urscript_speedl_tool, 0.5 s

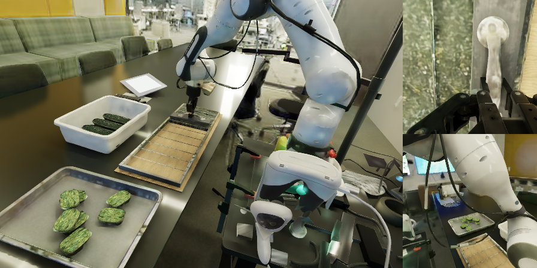R 8 527 1107, 1 100 -1, -26 0 -97, 19. Camera 586, 6 50 86, 99 -12 0

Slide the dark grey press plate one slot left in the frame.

speedl(in_tool([0.000, 0.005, 0.024, 0.00, 0.00, 0.00]), a=5)
rq_move(255)
